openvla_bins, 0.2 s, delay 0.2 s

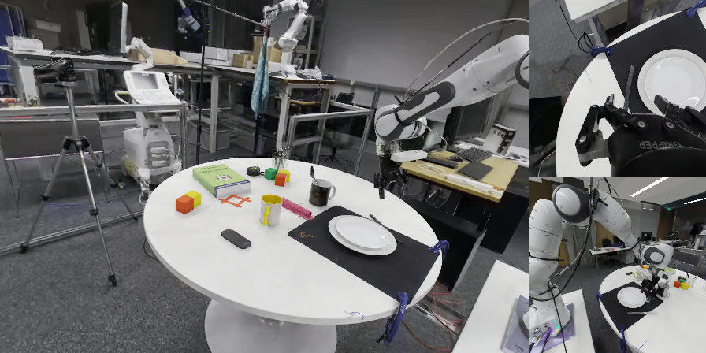R 486 81 1073, 11 99 9, -92 13 -36, 86. Camera 576, 11 -92 -38

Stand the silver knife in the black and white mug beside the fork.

125 142 143 125 132 131 254
